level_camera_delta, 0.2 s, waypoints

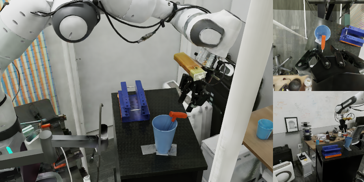R 167 695 874, -39 91 -17, -41 0 91, 53. Camera 884, 0 59 81, 100 1 0

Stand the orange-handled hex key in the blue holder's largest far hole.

R498500499500500500501
